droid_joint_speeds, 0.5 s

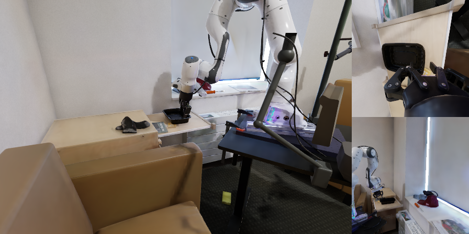R joints 2 26 10 -137 -73 160 28, 483 108 48, 25 -22 -94, -73 60 -33, 55. Camera -26 1028 428, 49 -80 -36, -85 -52 0

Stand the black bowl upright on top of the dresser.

[0.02, 0.00, -0.02, 0.00, 0.01, 0.01, 0.00, 0.36]
